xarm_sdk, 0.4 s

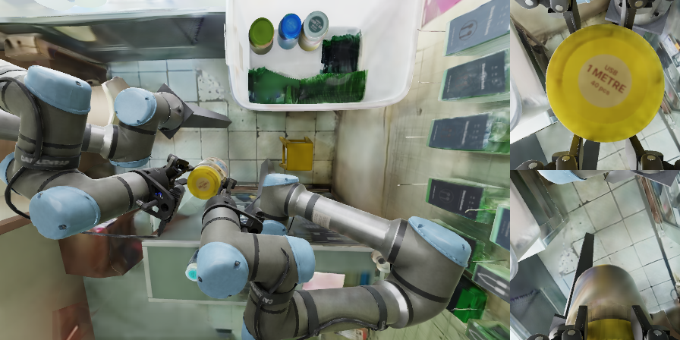R 29 -72 701, -7 21 -98, -94 -34 0, 41. L -9 30 699, 15 -21 -97, -94 -33 -7, 40. Camera 242 -41 1257, -18 -10 -98, 70 -71 -6
right.set_servo_cartesian([29.4, -71.6, 700.7, -179.9, 12.8, -70.3])
right.set_gripper_position(395)
left.set_servo_cartesian([-9.0, 30.4, 699.0, -175.7, -14.2, -71.8])
left.set_gripper_position(393)

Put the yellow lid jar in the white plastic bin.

right.set_servo_cartesian([45.2, -66.8, 707.9, -179.8, 13.2, -70.4])
right.set_gripper_position(391)
left.set_servo_cartesian([6.9, 30.9, 707.2, -175.8, -14.7, -71.9])
left.set_gripper_position(385)
